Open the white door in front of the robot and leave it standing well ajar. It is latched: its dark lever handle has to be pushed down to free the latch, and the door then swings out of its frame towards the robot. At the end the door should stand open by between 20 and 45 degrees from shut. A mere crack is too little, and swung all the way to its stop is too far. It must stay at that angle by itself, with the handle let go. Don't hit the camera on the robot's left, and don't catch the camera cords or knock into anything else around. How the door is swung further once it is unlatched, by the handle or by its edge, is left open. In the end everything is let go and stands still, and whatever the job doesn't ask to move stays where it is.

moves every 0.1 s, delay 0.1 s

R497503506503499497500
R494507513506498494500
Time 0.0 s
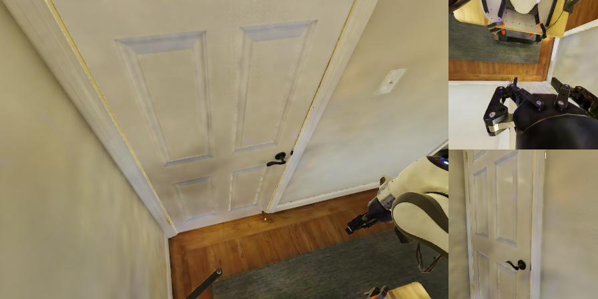C552 R618691312485598489407482469087e649599204

R489513524511495488500
R485518532514494483500
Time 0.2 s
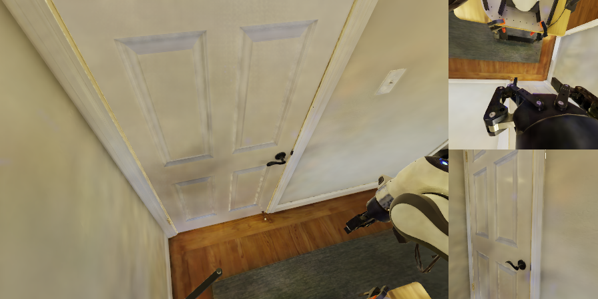C552 R617692313486599492407485467087e648599204

R482521537516493480500
R480522540517492480500
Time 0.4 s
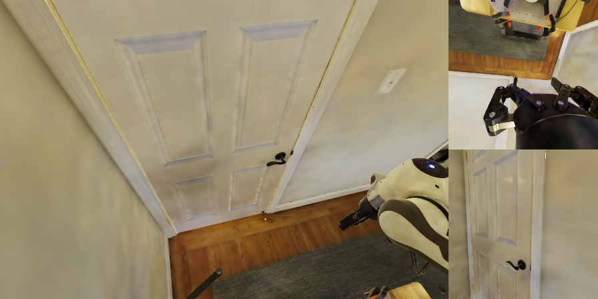C552 R615694318495600499407495463087e647598206

R480523542517490480500
R481523543516490481500
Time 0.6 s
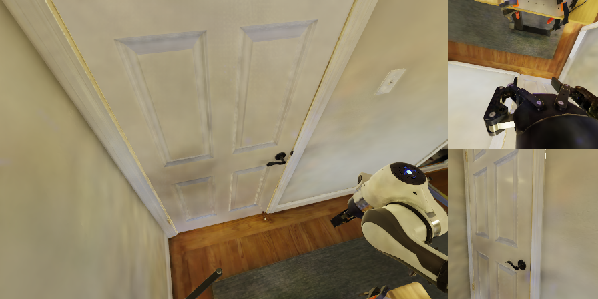C552 R611697323505600508409507459087e644597210

R487517532511493486500
R487516533511493487500
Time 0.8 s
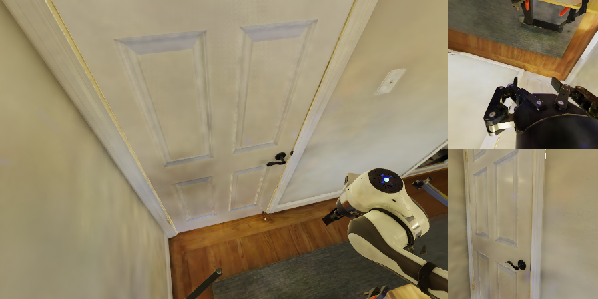C552 R608701329513598516413519455087e641596214

R487515538512491486500
R489510534510493488500
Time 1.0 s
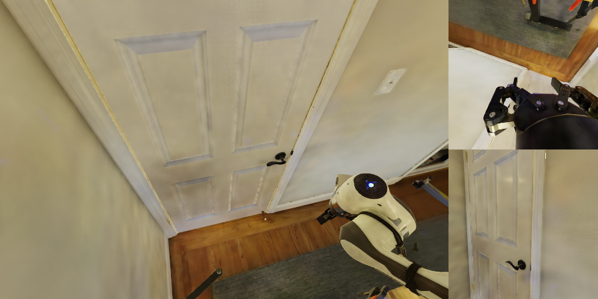C552 R606703332519596521416527452087e639595218

R485513536510492488500
R483515540511490487500
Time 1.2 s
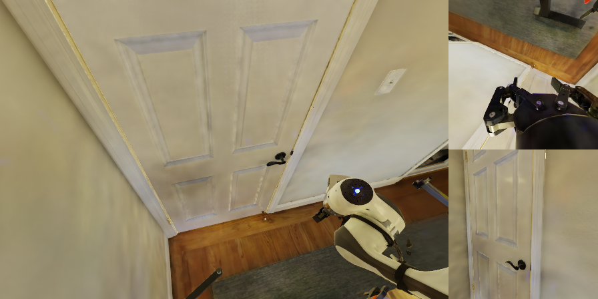C552 R605705336524593527421535450087e636595221

R485512536509492489500
R482515538509490489500
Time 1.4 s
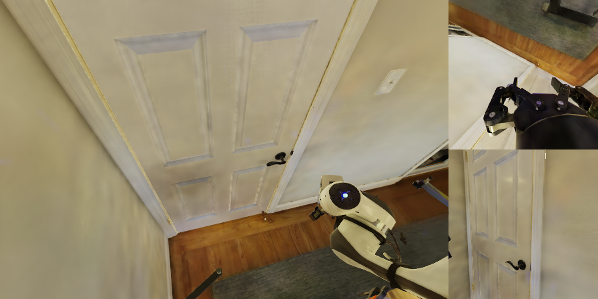C552 R603707341528590533426543448087e634595226

R480516541510489489500
R483513537509490491500
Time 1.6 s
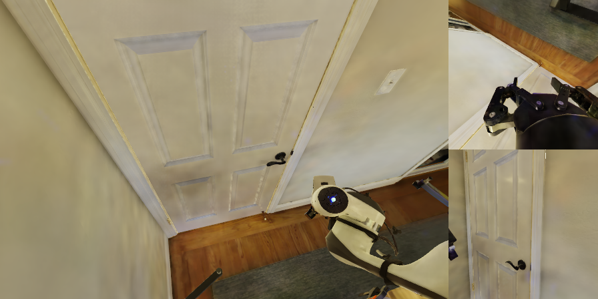C552 R601709345532586539432549446087e632595231

R480516539509489491500
R478517542509488491500
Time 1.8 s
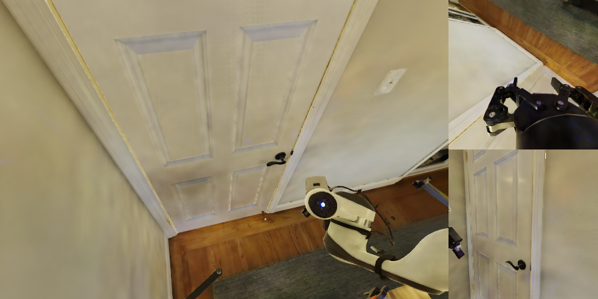C552 R599712350534583545438556445087e631596237

R481514537508489492500
R479517539508488492500
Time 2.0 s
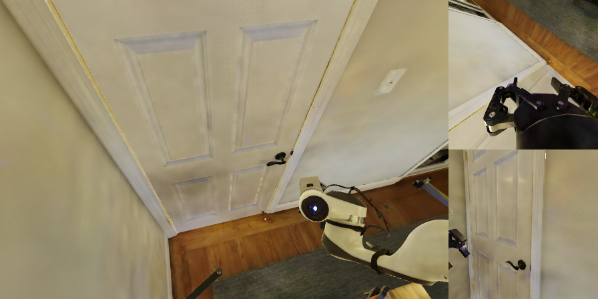C552 R596714354536579550445561443087e630597242

R478517542509486492500
R481514538509488493500
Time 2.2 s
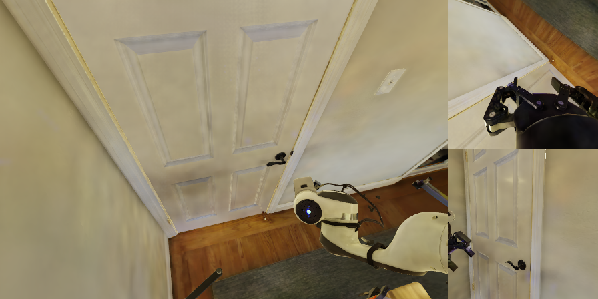C552 R594716359535575555451565442087e629598248

R479516539509487493500
R477517541509486493500
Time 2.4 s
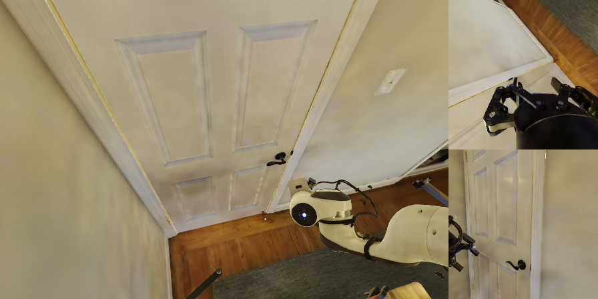C552 R591719364534572561458570441087e628600254

R480514536509488493500
R479516539509487494500
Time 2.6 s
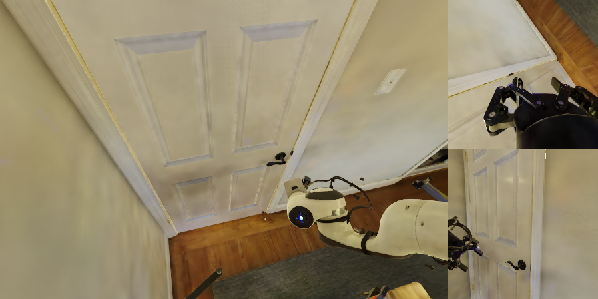C552 R589721369531568566465573441087e627602259

R477517541510485494500
R481513537509487495500
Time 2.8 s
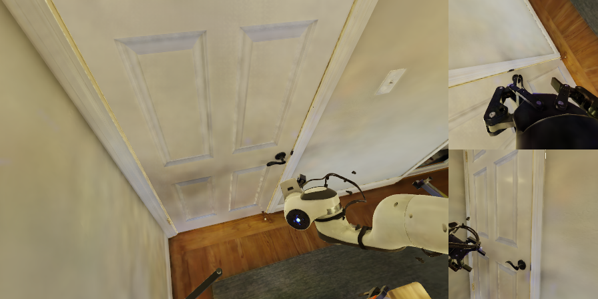C552 R586723373529564571472576442087e626604263

R480516539509485495500
R478516541510484495500
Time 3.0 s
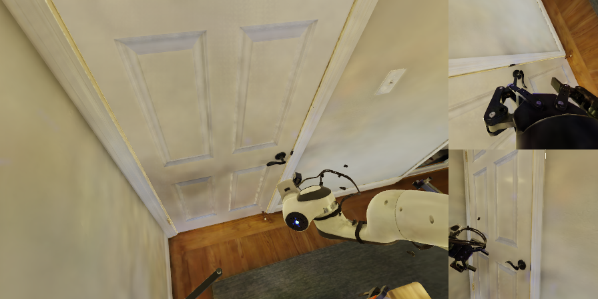C552 R583726378525561575479579443087e626606268

R480513536509486497500
R480515536509486498500
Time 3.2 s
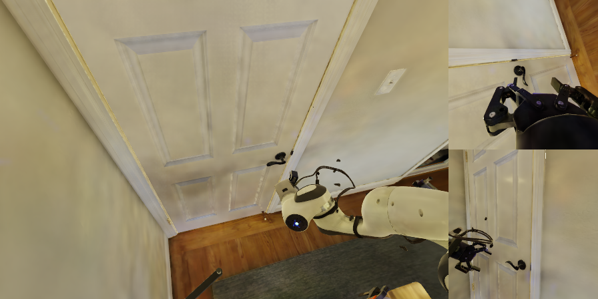C552 R581728383520557580486582445087e625609272

R480515535508485499500
R480514534508485499500
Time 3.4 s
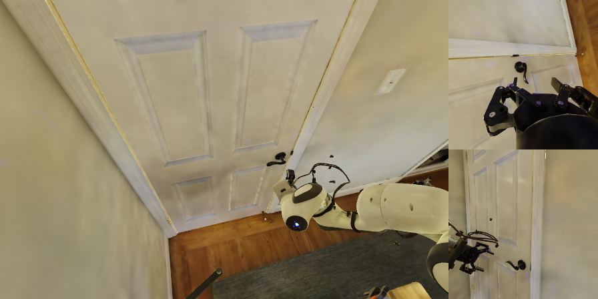C552 R579730387515553583491585448087e624612276

R484511526506489500500
R485510522504491501500
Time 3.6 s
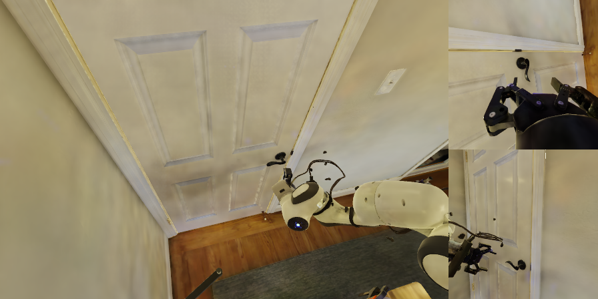C552 R577732391510550586496587451087e624614279

R486508519504491501500
R487506518504492501500
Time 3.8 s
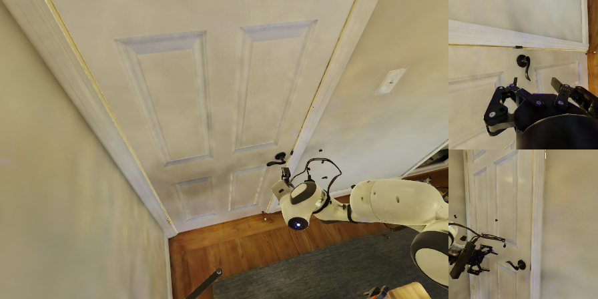C552 R575734394506548588498588452087e624616281

R489506516503492502500
R491506515503493502500
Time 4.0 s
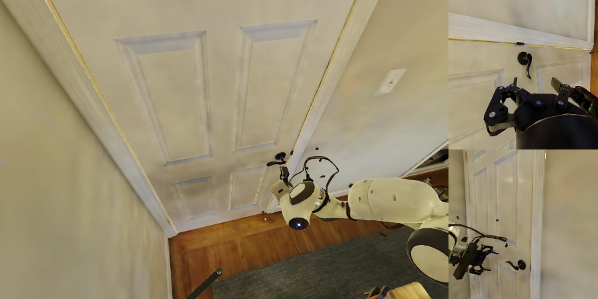C552 R574734396503546589500589454087e623618283

R492505514502494502500
R493505513502494501500
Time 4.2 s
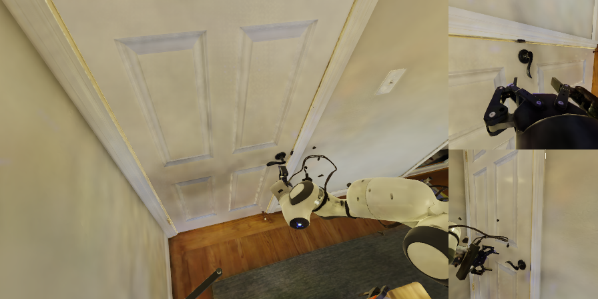C552 R573735397500544590501590456087e623619284

R493505512502494501500
R494504511501495502500
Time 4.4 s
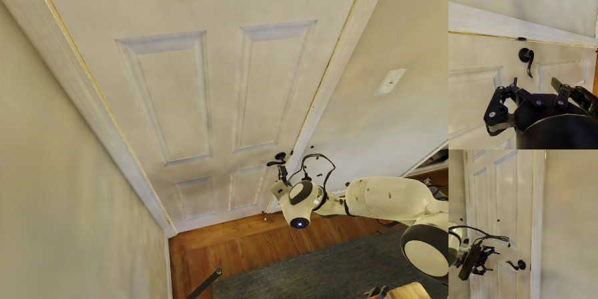C552 R572736399498543590503590457087e623620285

R496503508501497502500
R497502506
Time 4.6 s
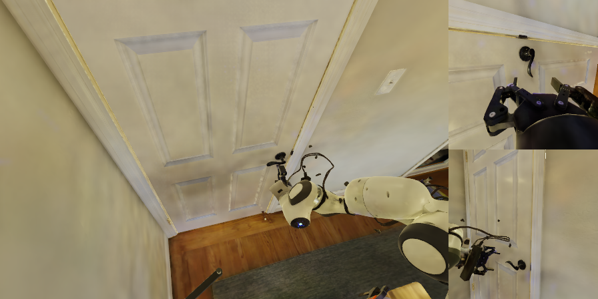C552 R571736400497542591503591458087e623621286

R498501505
R498500504
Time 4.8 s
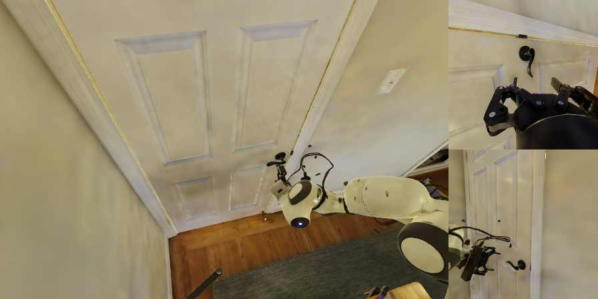C552 R571737400496542591503591458087e623621286

R498500504
R499500503
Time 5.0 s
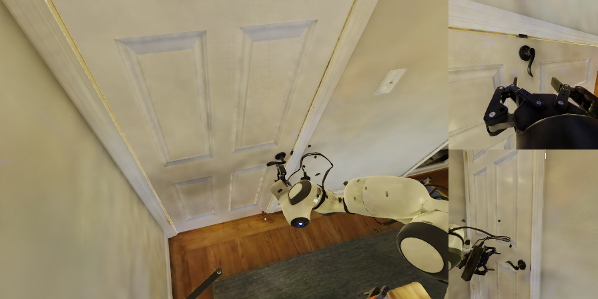C552 R571736401496542591503591458087e623621287

R500501502
hold
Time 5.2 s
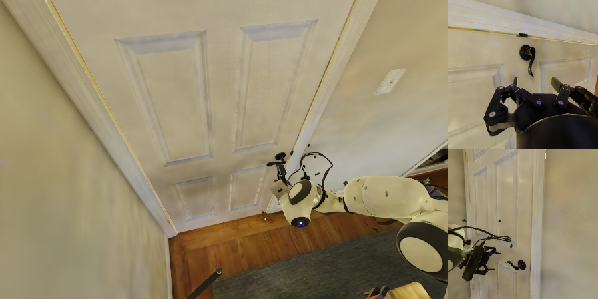C552 R571736401495542591503591458087e623622287

hold
hold
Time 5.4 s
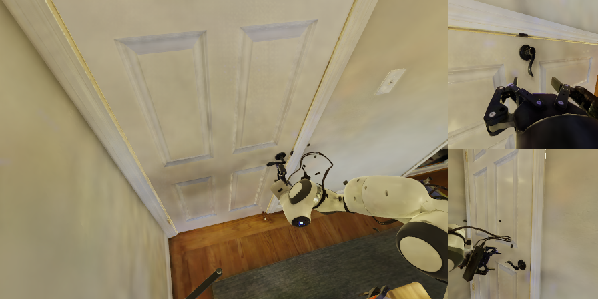C552 R571737401495542591503591458087e623622287

hold
hold
R500505513500500500483
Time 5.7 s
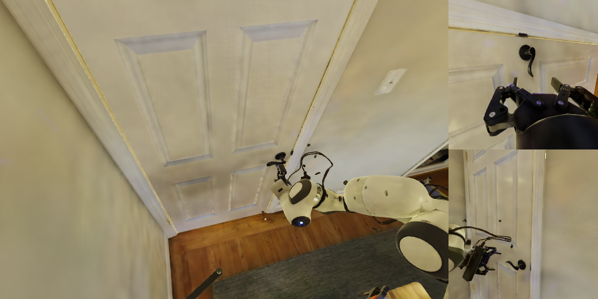C552 R571737401495542591503591458087e623622287

R500511527500500500483
R500513530500500500486
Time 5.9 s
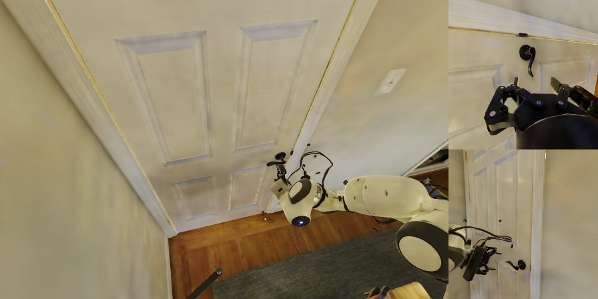C552 R571737402494542591502591458080e623623288

R500518537499500499481
R499522541499499499486
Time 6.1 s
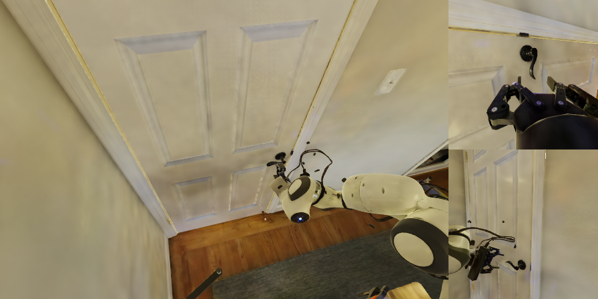C552 R571738407495542591501591458070e623625290

R498520539499499498486
R498519538500499498485
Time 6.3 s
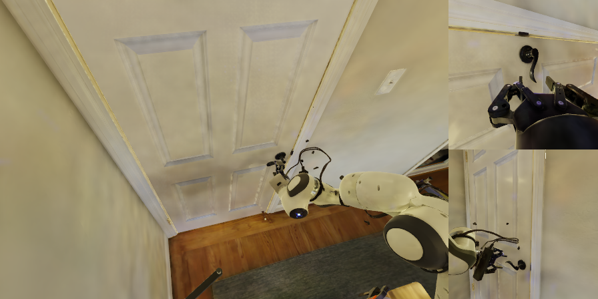C552 R571741412494542590501591458060e623629293

R497518536500499498493
R496514529500499498489
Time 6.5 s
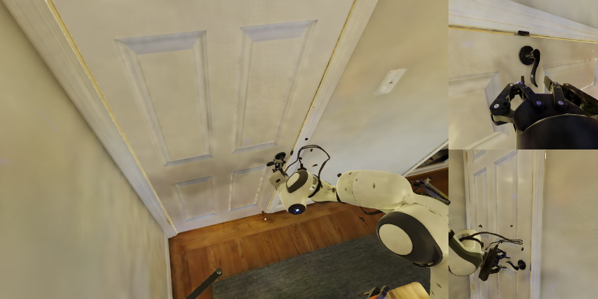C552 R571743417495542590501591458052e623634296

R496511523500499499495
R496507516500499499460
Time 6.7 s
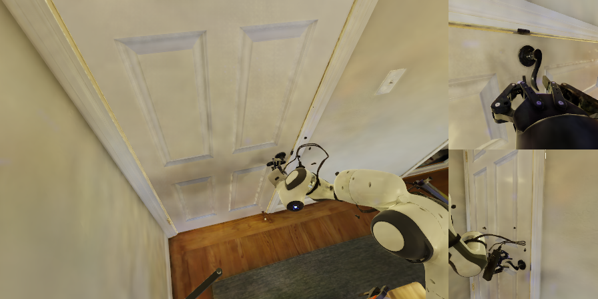C552 R571745421494542590501591458046e623637298

R497505511500499498460
R498502507500499498460
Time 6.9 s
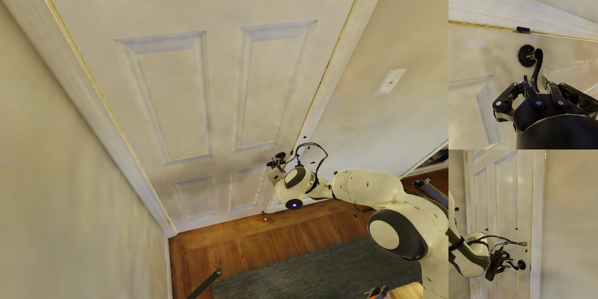C552 R571746423494542590501591458037e623640299

R499501504500500498468
R499500502500500498477
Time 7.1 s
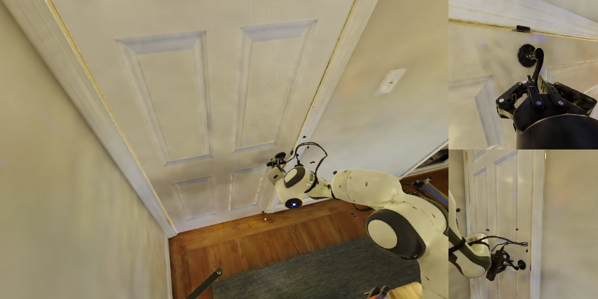C552 R571747424494542591501591458019e622641300

R499500501500500498484
R499505500501500494484
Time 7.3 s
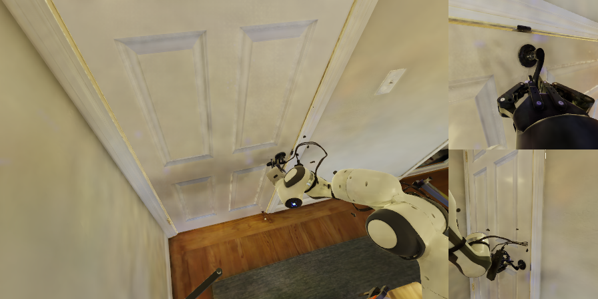C552 R571747424494542591502591458016e622641300

R498510500502500489484
R499516499503501483490
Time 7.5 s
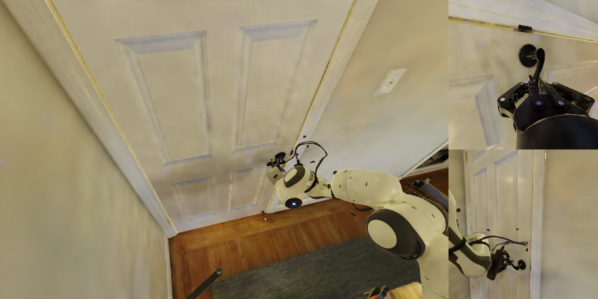C552 R571747424494542591504591459016e622641300

R499522498505502478490
R501525497506502474490
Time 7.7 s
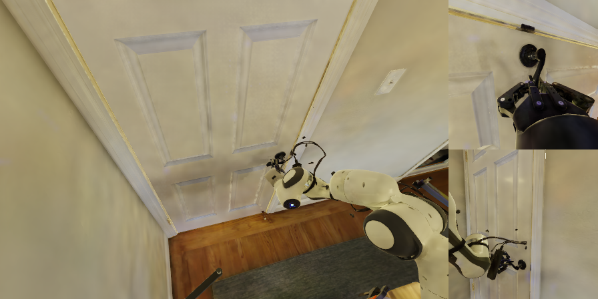C552 R570748425497540592512591461015e621642300

R503527497506502473490
R505527497506502473490
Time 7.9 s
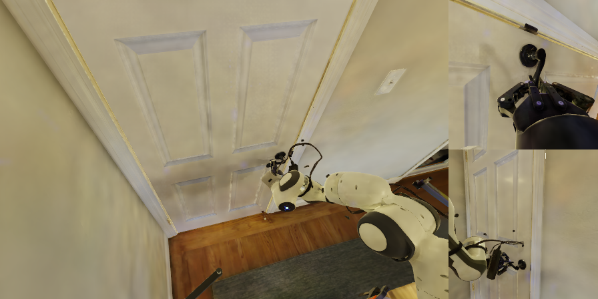C552 R571750425502536593524590464015e617644300

R506527496505503473490
R508527497505503472490
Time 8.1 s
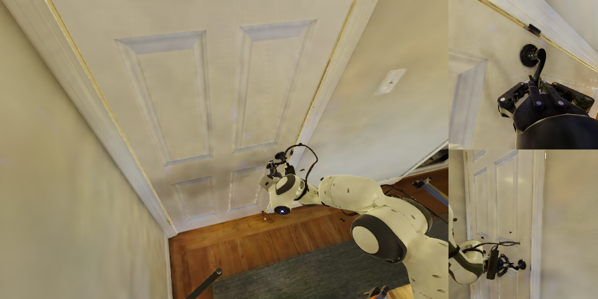C552 R571752425506532595537587468015e614646300

R510527497505503472490
R511527497505503473490
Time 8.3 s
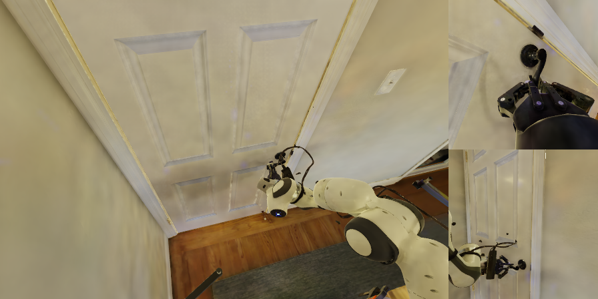C552 R572753425510527596548583471015e611649300

R513527498505503474490
R513525497504503476490
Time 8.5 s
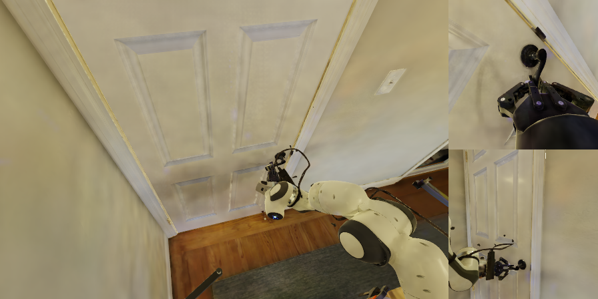C552 R572755425513522597559577474015e608652299

R514524497503504478490
R514522494502504482490
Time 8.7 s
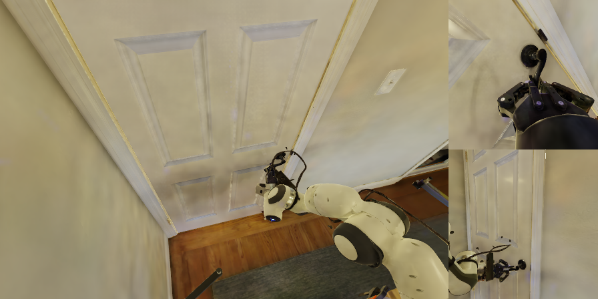C552 R573757426516517597567570477015e605655299

R514521491501505486490
R514519484500506490490
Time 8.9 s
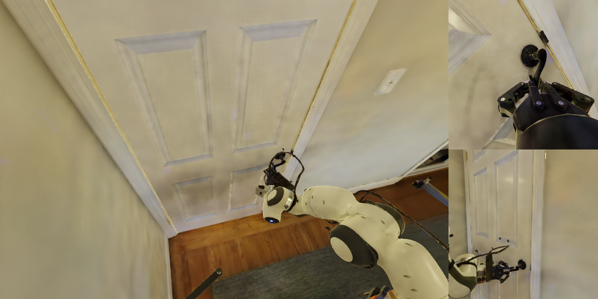C552 R574758426517513598572565478015e604657299

R515519476499507493490
R516518465498509496490
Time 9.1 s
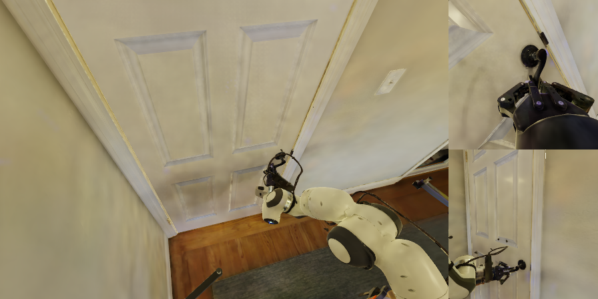C552 R575758425519511598575563479015e603658299

R517518454497510497490
R516516443495511502490
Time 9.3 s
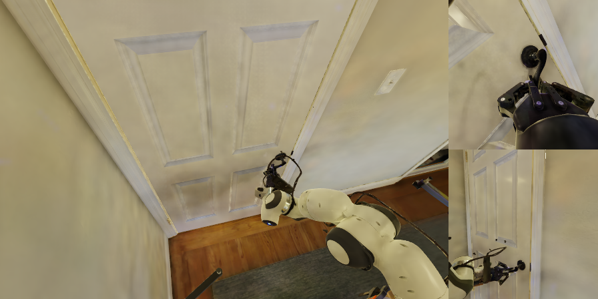C552 R575758423521509597575563478015e601658298

R513514435493511507490
R512514441492509509490
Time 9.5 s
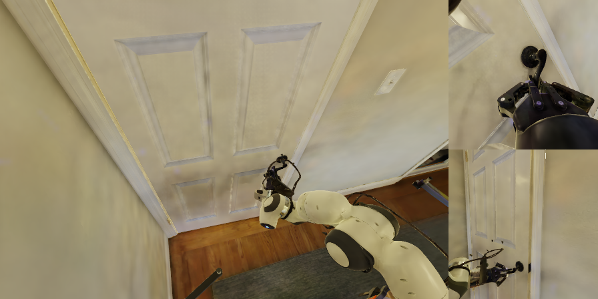C552 R576758419525508596574563476015e600657297

R509512438492509513490
R506510436492509515490
